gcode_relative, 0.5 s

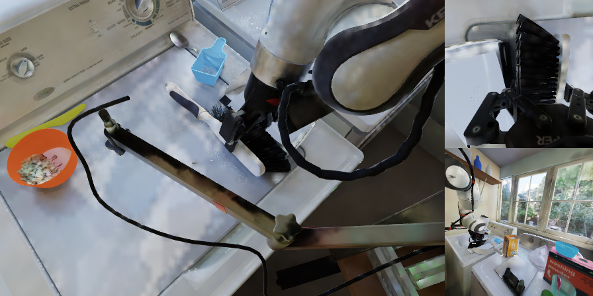R 445 -314 25, 29 14 -95, 89 32 32, 72. Camera 566 -62 533, -13 -44 -89, -96 28 0

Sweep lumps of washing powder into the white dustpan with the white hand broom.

G91 G1 X25.7 Y10.8 Z-0.4 A-0.2 B-0.6 C-0.1 S32.1
